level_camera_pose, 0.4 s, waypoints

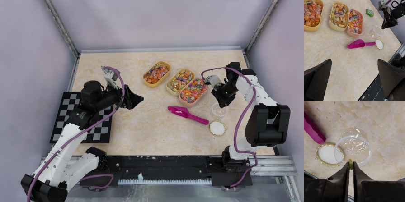R 325 850 450, -20 97 12, 68 5 73, 6. L -102 679 412, 73 29 62, 67 -47 -57, 86. Camera 953, -3 87 49, 100 4 0
R581712362480597512568505573006 L475670353573529562567453443086

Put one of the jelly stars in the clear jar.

R584712361482597516569501572000
